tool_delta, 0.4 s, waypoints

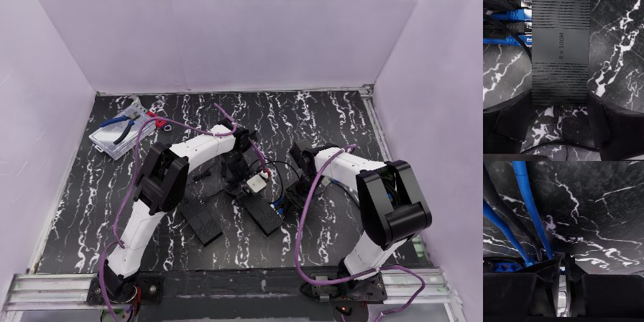R 145 825 337, -14 98 -13, 63 -2 -78, 6. L 24 818 382, 44 70 -57, -78 -2 -62, 65. Camera 843, 0 84 53, 100 0 0

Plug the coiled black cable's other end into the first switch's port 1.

R465506497498484499494 L480479502508497502474
